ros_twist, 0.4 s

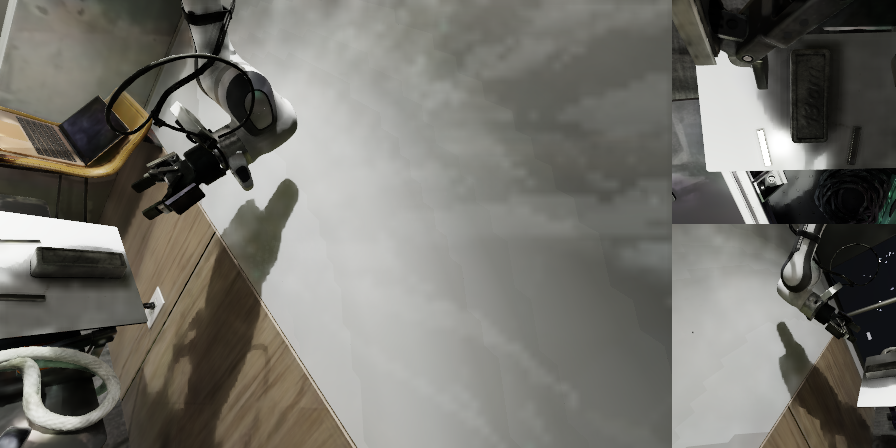R 383 28 217, -57 2 -82, -3 -100 0, 89. Camera 170 -483 513, 83 50 -24, 55 -63 55

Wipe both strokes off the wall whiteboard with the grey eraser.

twist: {linear: {x: 0.000, y: -0.002, z: -0.001}, angular: {x: 0.00, y: 0.00, z: 0.00}}
gripper: {position: 0.089}
